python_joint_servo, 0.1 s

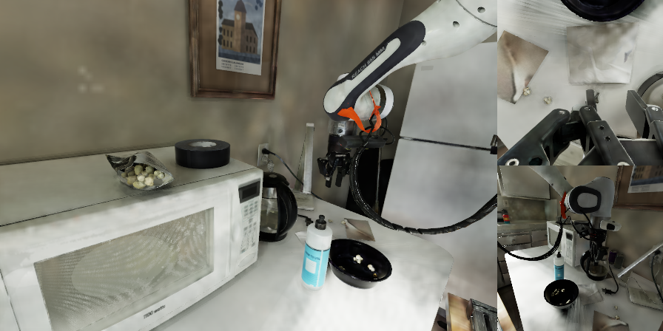R joints -11 7 -21 -124 3 131 1, 471 -293 225, 0 0 -100, 58 82 0, 37. Camera 253 466 502, 58 -76 -30, -78 -62 4
arm.servo_j([-0.196, 0.115, -0.366, -2.158, 0.054, 2.291, 0.014])
arm.gripper.move(0.037)

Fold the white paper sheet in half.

arm.servo_j([-0.197, 0.123, -0.366, -2.151, 0.055, 2.290, 0.013])
